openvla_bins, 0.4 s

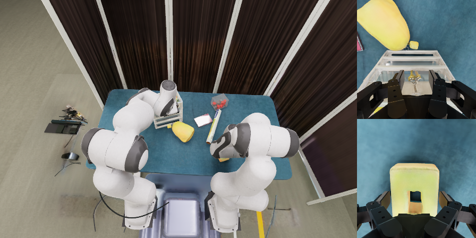R 300 230 1301, -1 55 84, -95 26 -18, 81. L -72 -44 1223, -8 37 93, -95 25 -18, 42. Camera 1241, 1 -54 -84

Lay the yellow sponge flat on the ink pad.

128 128 128 128 128 128 71 128 128 128 128 128 128 126
